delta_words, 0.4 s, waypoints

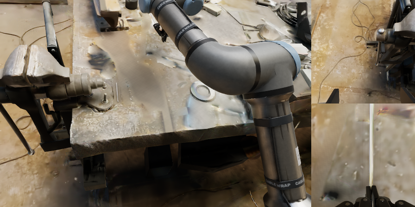R 138 656 866, -2 100 4, 94 0 33, 6. L -454 337 169, -16 88 45, 95 0 33, 88. Camera 712, 12 80 58, 99 -15 0

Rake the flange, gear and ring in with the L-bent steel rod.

R right 1 down 25 near 4 tipnear 6 tipright 2 close 6
